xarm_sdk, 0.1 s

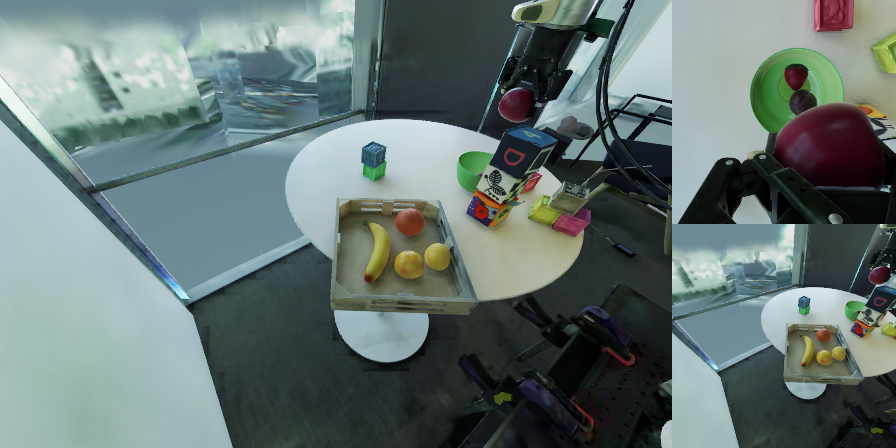R 597 -289 248, -1 0 -100, -98 19 1, 74. Camera 315 438 493, 58 -39 -72, -55 -83 0
arm.set_servo_cartesian([596.6, -288.6, 248.3, 179.7, -0.2, -101.1])
arm.set_gripper_position(720)

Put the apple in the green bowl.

arm.set_servo_cartesian([603.4, -292.1, 241.5, 180.4, 0.0, -98.1])
arm.set_gripper_position(487)
